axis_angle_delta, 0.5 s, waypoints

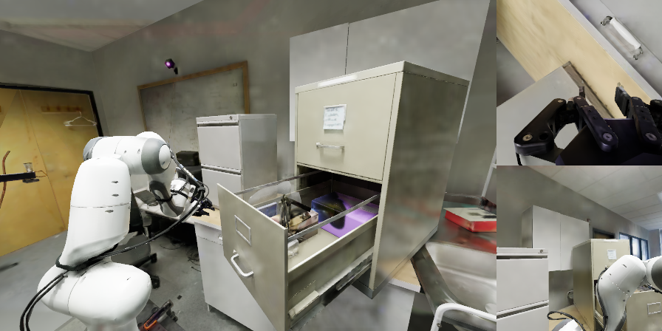R 611 250 121, 71 -30 -64, -34 66 -67, 46. Camera -86 -492 638, 81 53 -24, 54 -84 -5

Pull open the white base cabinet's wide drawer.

position: -1.7 -2.4 -16.5; rotation: -0.88 0.00 0.48 41.1; gripper: 4.5
